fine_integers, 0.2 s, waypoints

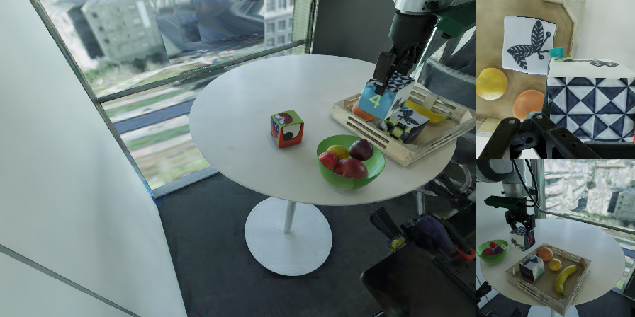R 471 -8 185, -2 -1 -100, -16 99 -1, 75. Camera 143 533 496, 66 -24 -71, -42 -90 -9
47118,-806,18475,2549,-31108,145,7541

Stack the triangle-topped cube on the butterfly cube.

44254,-7421,17915,1124,-31306,-98,3481
